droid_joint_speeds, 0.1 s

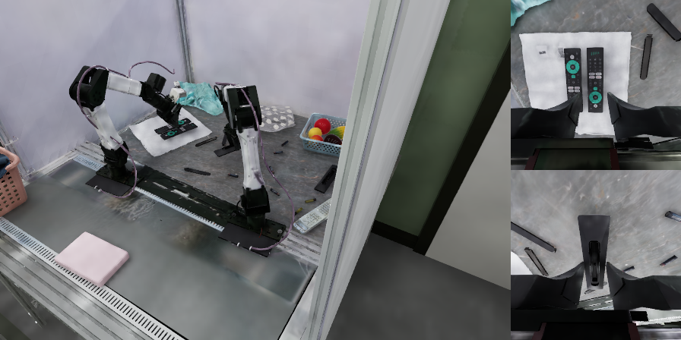R joints 40 117 96 -62 14 70, 319 -57 70, 23 -14 -96, -52 -85 0, 44. L joints -1 82 47 -17 13 23, 344 280 81, 61 -24 -76, -44 -90 -7, 56. Camera -712 -644 902, 70 33 -64, 43 -90 0

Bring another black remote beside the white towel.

[0.26, 0.43, 0.58, -0.24, -0.02, 0.51, 1.00, -0.07, -0.16, -0.15, 0.13, -0.05, -0.19, 0.21]
